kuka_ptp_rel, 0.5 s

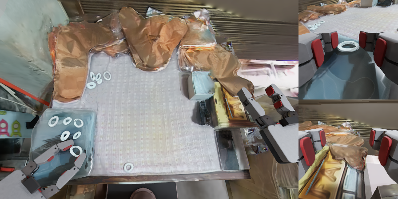R joints -132 45 -96 109 -112 -23 -31, 544 -459 148, 98 11 -19, 11 -99 -3, 106. L joints -31 -63 102 -116 39 -21 -28, 348 249 48, 70 -62 -35, -70 -69 -17, 48. Camera 329 0 623, 36 -6 -93, -4 -100 5

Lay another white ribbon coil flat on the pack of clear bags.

R: GRIP(105.8)
L: PTP_REL {A1 0.71, A2 1.00, A3 -0.08, A4 -1.99, A5 0.22, A6 1.36, A7 -1.04}
L: GRIP(64.3)
